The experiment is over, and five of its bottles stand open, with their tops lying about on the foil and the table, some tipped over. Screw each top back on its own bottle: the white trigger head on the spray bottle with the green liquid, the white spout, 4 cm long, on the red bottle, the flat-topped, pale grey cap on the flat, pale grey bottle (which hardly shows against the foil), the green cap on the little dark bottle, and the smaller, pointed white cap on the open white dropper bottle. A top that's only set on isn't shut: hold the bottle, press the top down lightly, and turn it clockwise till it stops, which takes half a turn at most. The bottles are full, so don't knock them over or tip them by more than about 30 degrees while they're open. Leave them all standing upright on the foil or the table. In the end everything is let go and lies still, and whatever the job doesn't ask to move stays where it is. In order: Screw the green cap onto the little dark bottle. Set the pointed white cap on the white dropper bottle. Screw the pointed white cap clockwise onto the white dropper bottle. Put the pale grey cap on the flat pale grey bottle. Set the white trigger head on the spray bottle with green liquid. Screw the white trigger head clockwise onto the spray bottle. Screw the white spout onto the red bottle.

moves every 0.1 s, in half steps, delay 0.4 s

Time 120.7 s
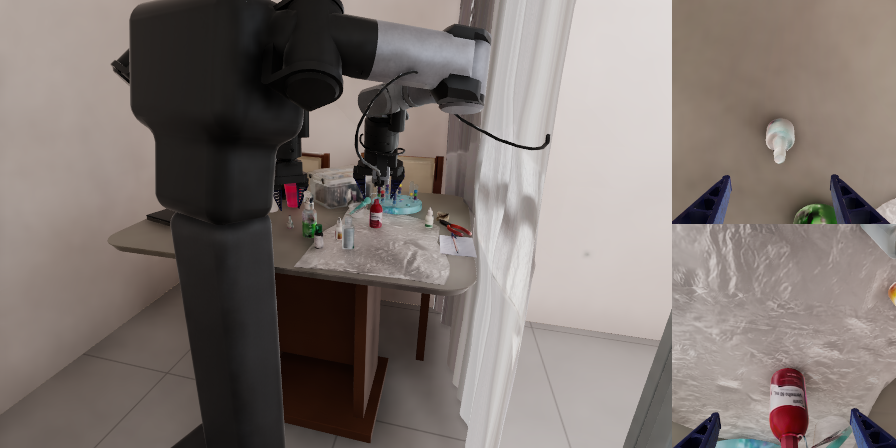C521 R532580519504596527401501511073e559498438 L465597544498600504591500541057e401516548

R499542534525500500500e487552483
R494540525523498499500e485548482
R487534519522496499500e485544482
R482532511515494501500e484538484
R484526505510494501500e487530487
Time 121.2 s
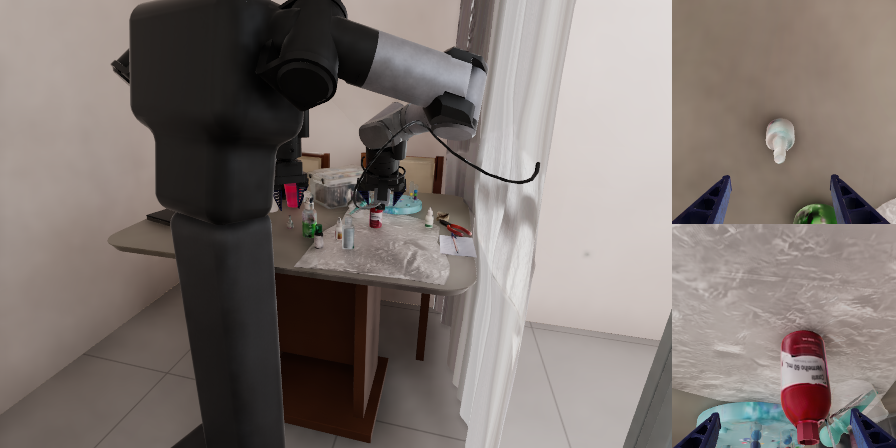C521 R536589531508587549401501514073e556509435 L465597544498600504591500541057e401516548

R491514503506498500500e492518491
R496506501e497508497
hold
hold
hold
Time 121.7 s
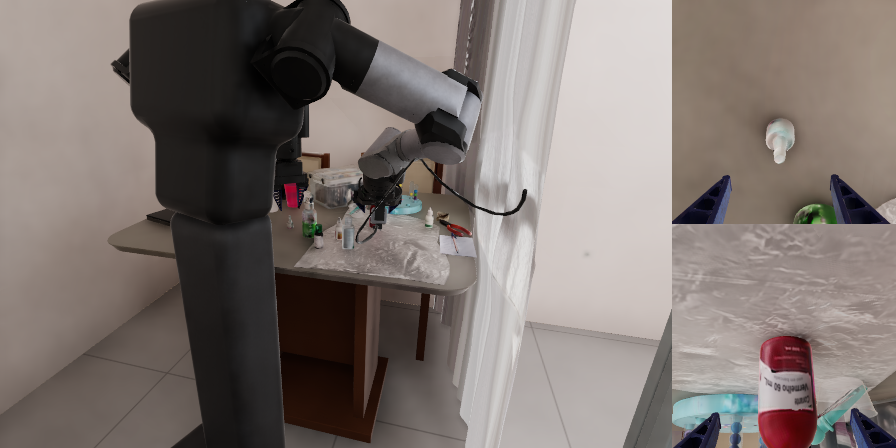C521 R533596536507578563401500510073e553518431 L465597544498600504591500541057e401516548

hold
R501504509506500500500 L498512499500500500493
R503508518511500499500 L499522497500500500493
R501512517511500499500 L497528497
R503510516511500499500 L498524499
R504510514508500501500 L498522499
R503508511506500500500 L498520499
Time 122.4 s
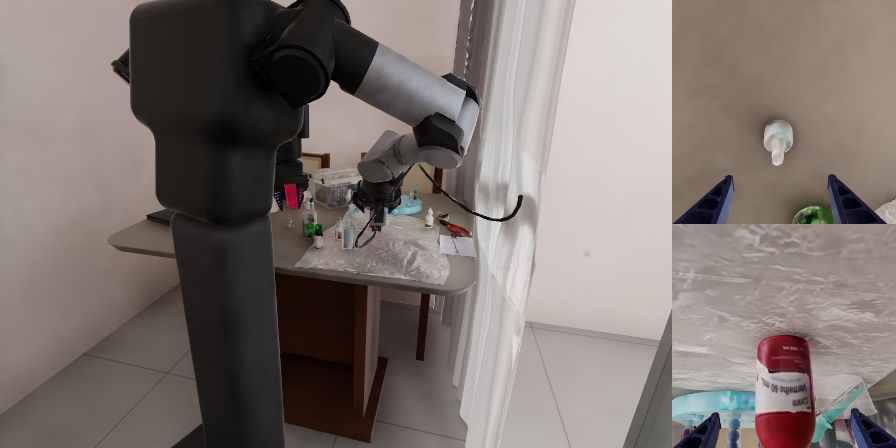C521 R533597537507575565401500510073e552520431 L465598544498600504591500541052e401516548

R502506513506500500500e477536486 L496520499
R500506506e478534484 L496512501
R503506505501504503494 L498510499500500500490
R501506509502502501494 L500512500500500500490
R501506511 L498514499498500499494
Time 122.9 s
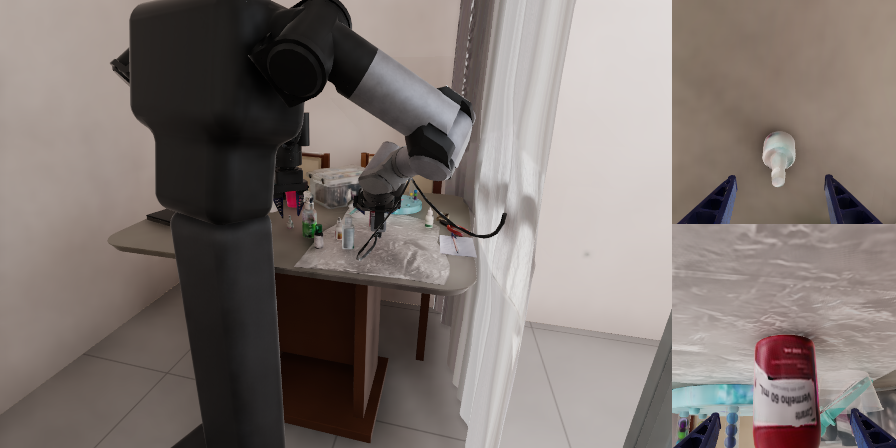C521 R534599541507570571400501509073e549526430 L465603544498600504591500541051e402519547

R501506509 L497512501
R501504511 L497510501
R499504510e485516499 L498508499
R497504508e484518497 L498508499
R501504504 L498508499
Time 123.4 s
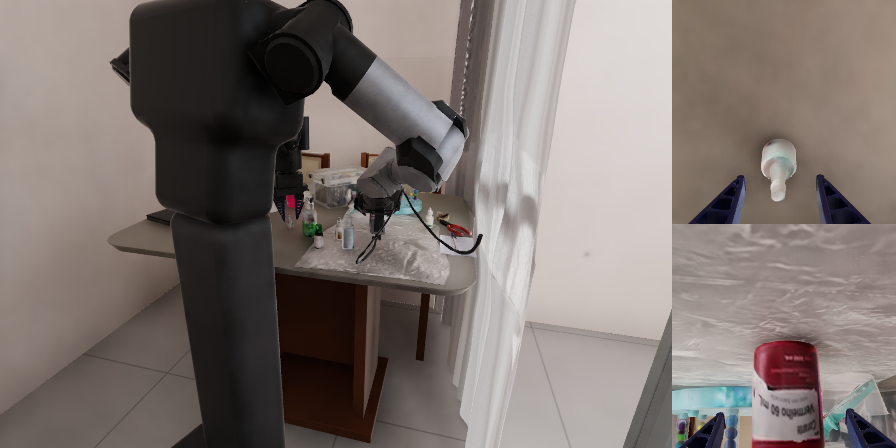C521 R534601543508569572401500511068e545531429 L465606544499600504591500541041e402520546

R501504504 L498508499
R498504506 L498508499
R497500503 L497506501
R499502504499500502490e489512496 L497506501499500502494
R498502506499500502490e486516497 L498508499499500502494
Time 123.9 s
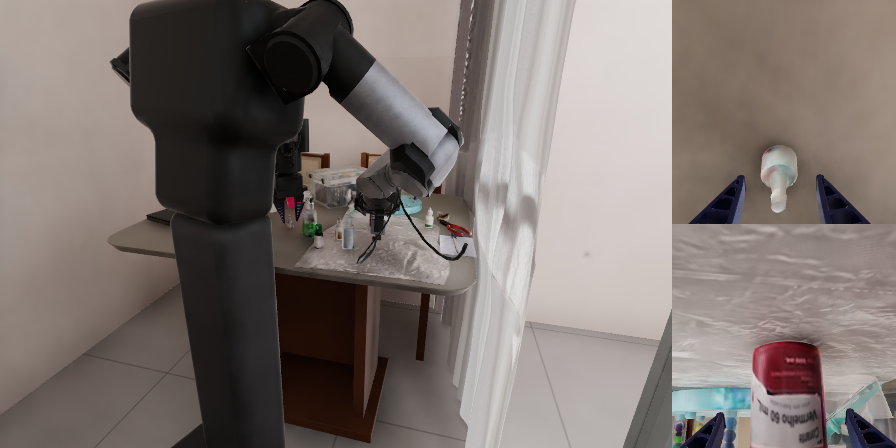C521 R534602545508569572401501511068e543533429 L465607544499600504591500541041e402520546

R501504504499502502494 L498508499
R503504505 L499506502
R500504506 L499506502
R498504506 L498508499
R496504505 L498508499
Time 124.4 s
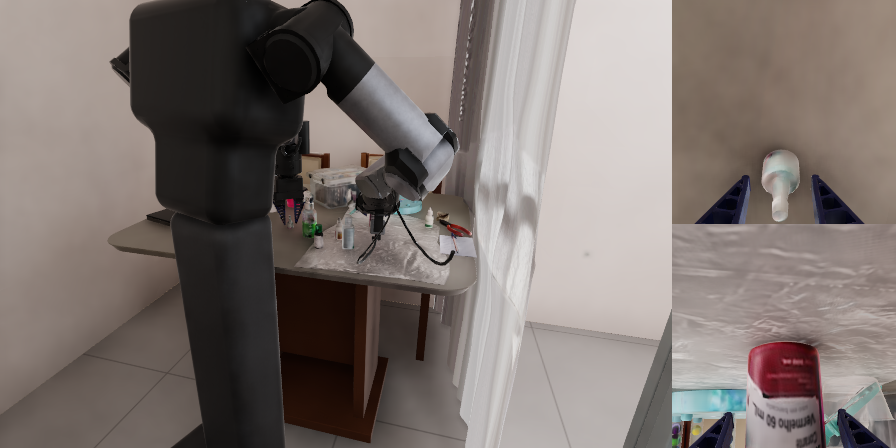C521 R534602546508569572401500510058e541535430 L465609544498600504591500541036e402521546

R497502503e488512498 L498506499
R497500503499498502460e491510497 L498504499500500500464
R500502500501500503460 L498502499500500500464
R500500500502502501460 L498502499500500500479
R498500499500500500464 L500500500500500500480
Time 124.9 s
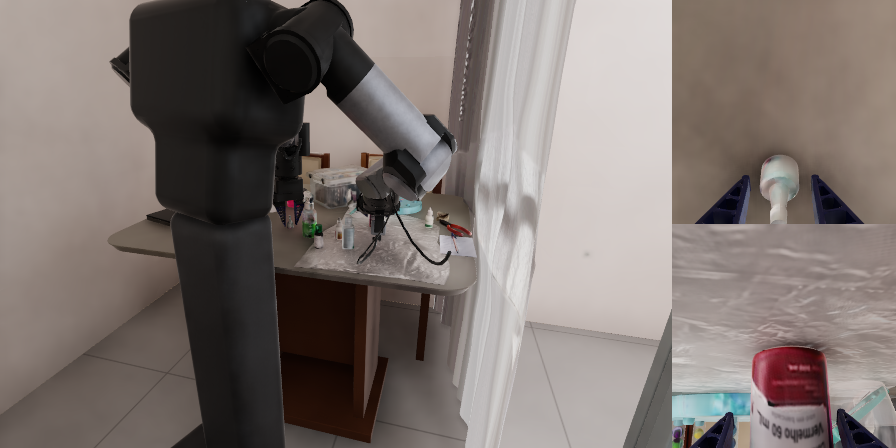C521 R535603548508569572401501510058e540536431 L465610544498600504591500541036e403522545

R498500499499500502465 L500500500500500500480
R500500500500500500465 L500500500500500500480
hold
hold
hold
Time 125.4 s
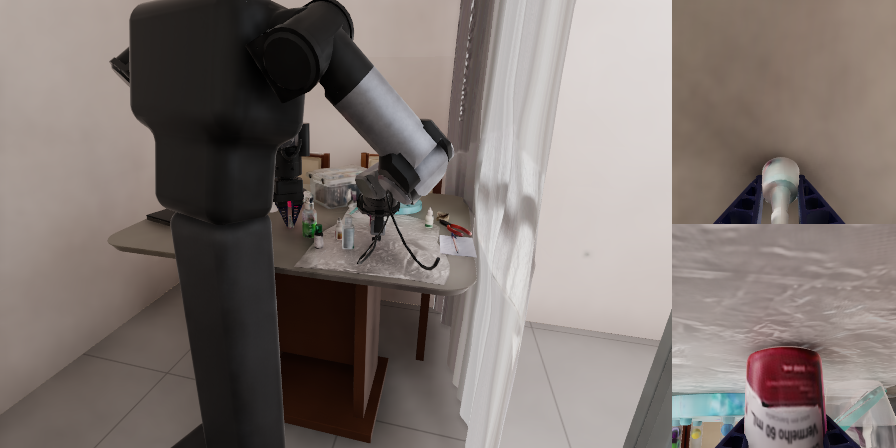C521 R534603548508569572401500510035e539537430 L465610544498600504591500541021e403522545

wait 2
R487498502500494500490 L500490500
R475496504500490500490 L500480500
R469492504500486500490 L501474503
R469490504500486500490 L503474503
R470492507500486500490 L501474503
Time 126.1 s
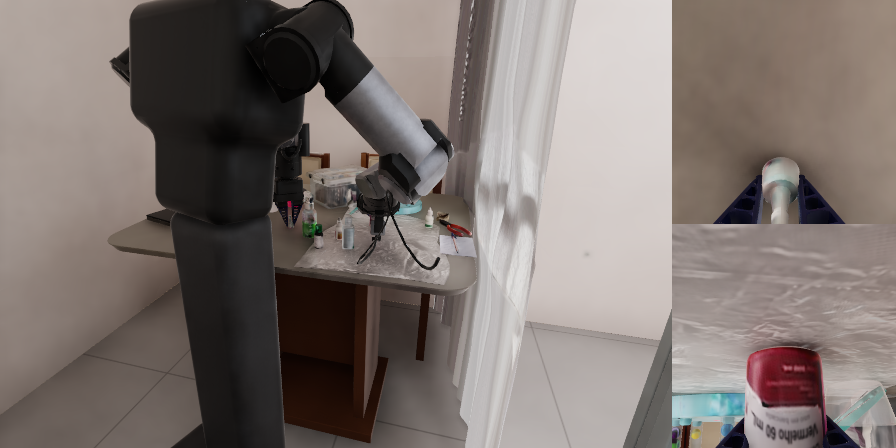C521 R534603548507569572400500510035e539537430 L465610544498600504591501541021e402521545

R470492507500486500490 L501472503
R484494503500492500490 L501482503
R484496503500492500490 L503486503
R475498504501490503490 L501486503
R477498505502490501490 L503484505
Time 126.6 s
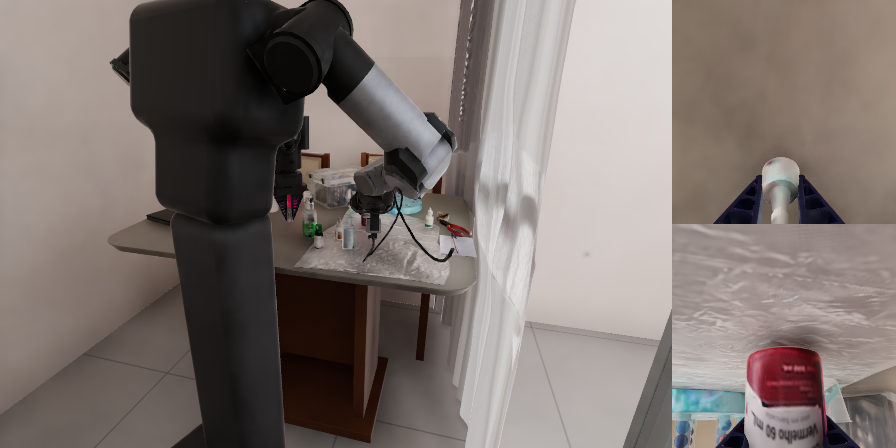C521 R526602549499569572400500498035e541535432 L464605543498600503591501541021e402519547

R482500503500490500490 L501484503
R482498503500490500490 L501486503
R484498503500492500490 L501488503
R484500503500494500490 L501488503
R488500504500494500490 L501488503
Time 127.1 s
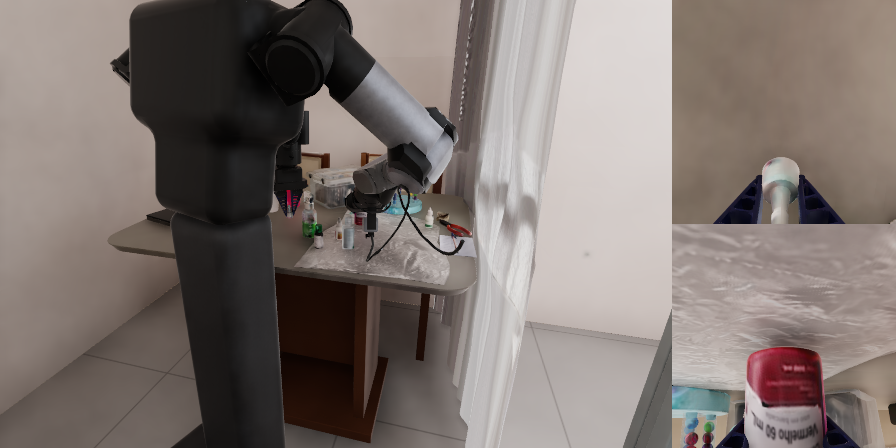C521 R521602550493569572400500490035e542533434 L464601544498600503591501540021e402518547

R486498504500494500490 L501490503
R489498503 L501492503
R489500501500496500490 L501490503
R489502503500494500490 L501488503
R492500504 L501488503
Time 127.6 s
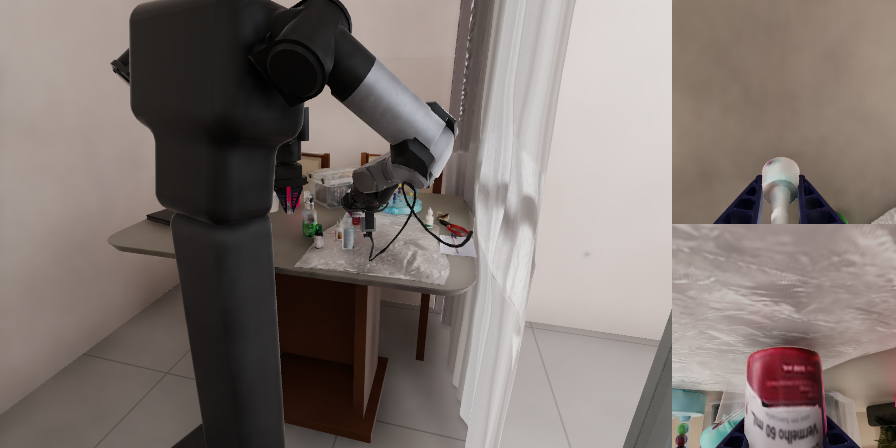C521 R517602550488569572401500484035e543531437 L464599543498600503591501540021e401517548

R495500503 L501490503
R493502502499496502490 L501490504
R493502502 L501490503
R497500501e499502502 L501490503
R496502501500498500490 L501490503
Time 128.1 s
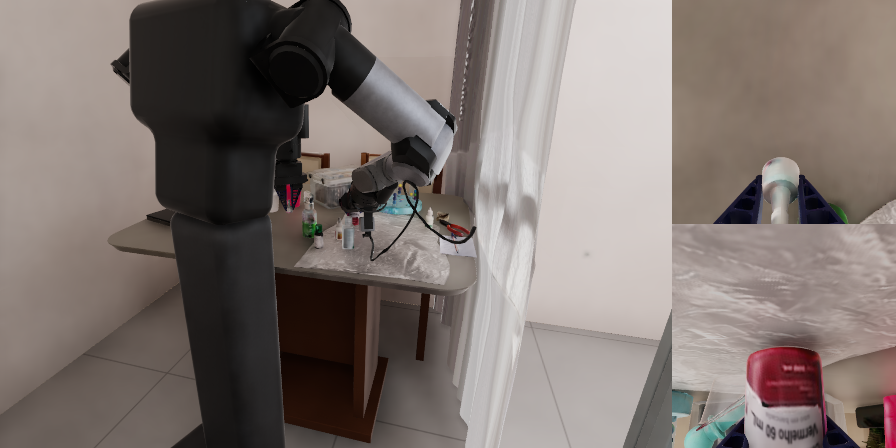C521 R515602551486569571402500481035e543530438 L464597543498600503591501540021e401516548

R493500502 L501490503
R493500502500496500490 L501492503
R493500502 L501492503
R495500503 L501490503
R493502502500498500490 L501490503
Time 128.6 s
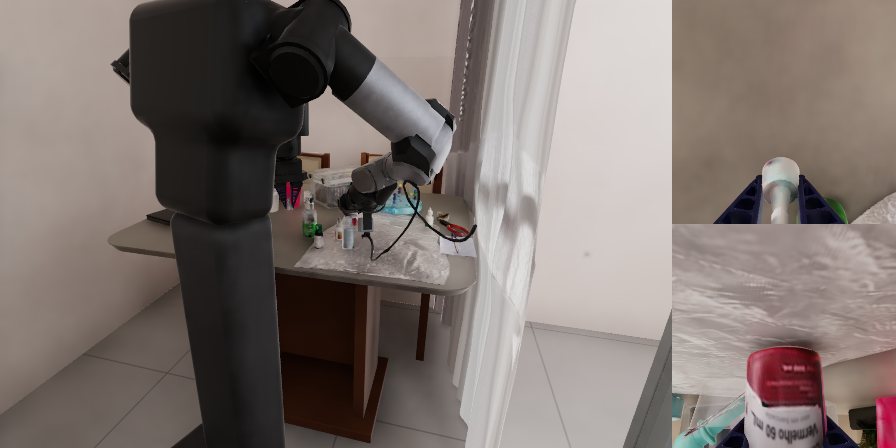C521 R514603551485569571402500479035e543530439 L464595543498600503591501540021e401515549

R493502502 L501490503
L501494503
L501496503
hold
hold
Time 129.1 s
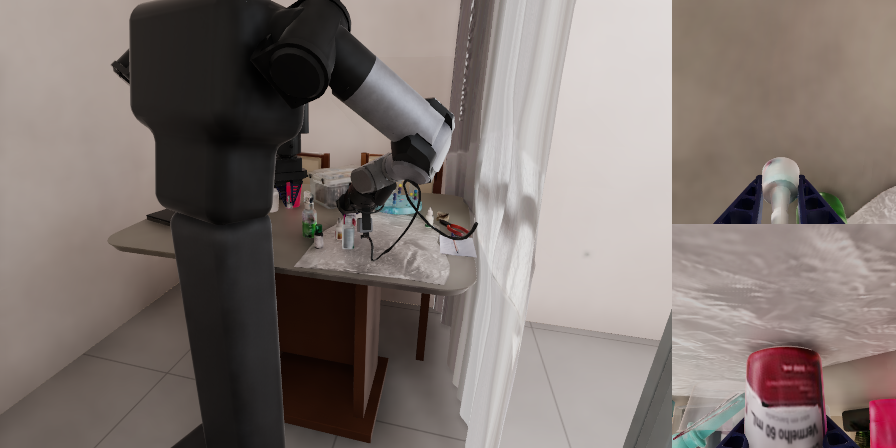C521 R513603551483569570403500477035e543530440 L465594543498600503591501540021e401514549

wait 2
L499478502501486498490
L499460502503472499490
L504452501503468499490
L503452499501470498490
L502470501501484498490
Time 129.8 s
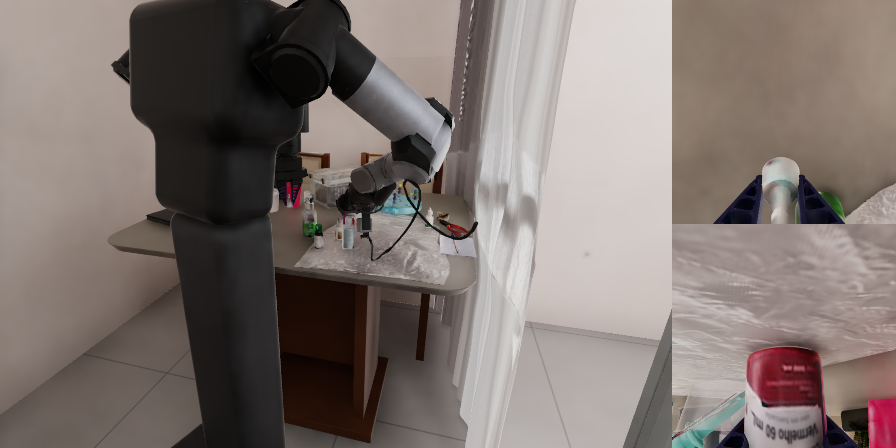C521 R512603551483569570403500476035e543529440 L464592544498600504590500543021e401514549

L502490501e498486506
Le499488504
hold
hold
L504502501500496500490e503500499
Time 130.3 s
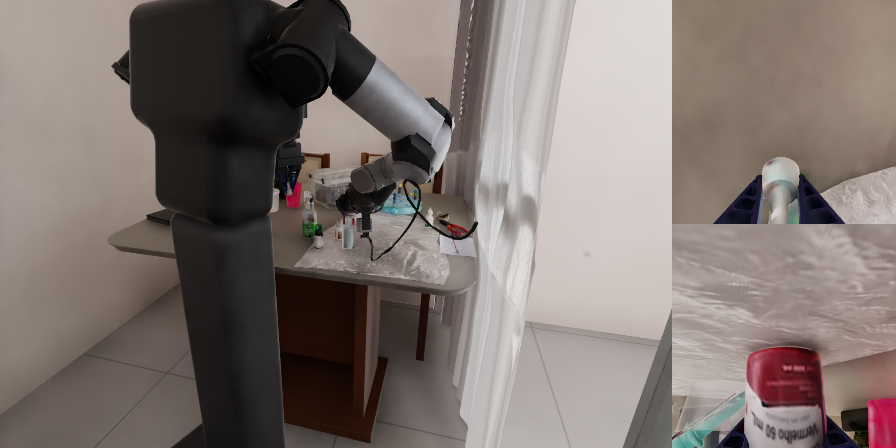C521 R512603551483569570403500476035e543529440 L465583544498600504579499561021e400510550

L517502506501490498490e513502500
L535504514501482498490e528506499
L553504520499474497490e543506497
L565504521497468497490e554506495
L573504522497462497490e563504494
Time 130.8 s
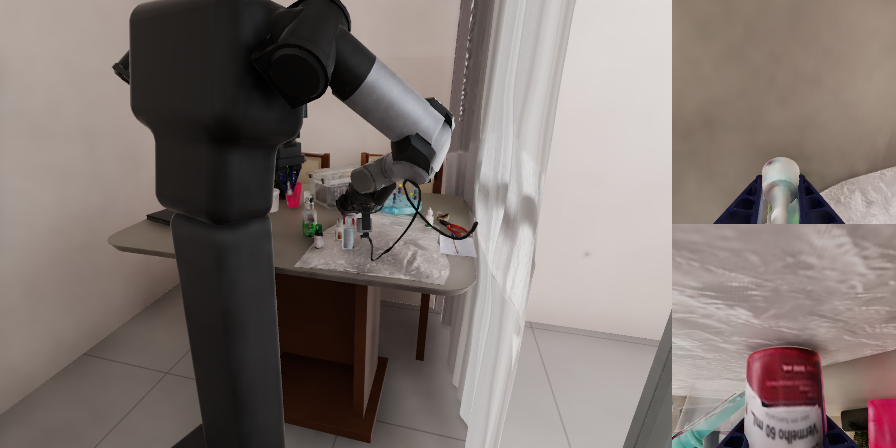C521 R512603551483569570403500476035e543529440 L465583544498600504577499563021e401509551

L580504520499458497490e571502488
L582502519499454497490e577500484
L582502515498452499490e581498478
L577502511497454501490e582494475
L572502505497454501490e580490470
